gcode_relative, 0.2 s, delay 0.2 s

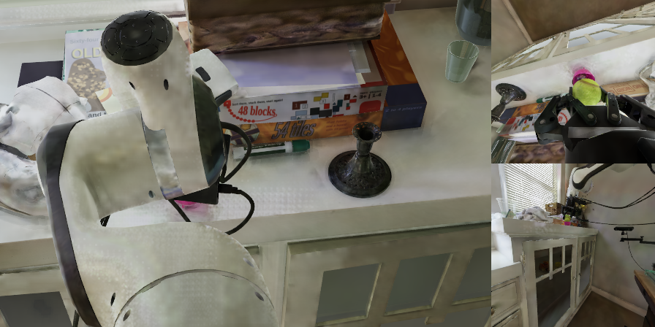R 718 -154 60, 32 -18 -93, 47 88 -1, 64. Camera 88 -14 770, 63 -23 -74, -34 -94 0

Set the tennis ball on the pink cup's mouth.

G91 G1 X0.0 Y0.0 Z0.0 A0.0 B0.0 C0.0 S24.4
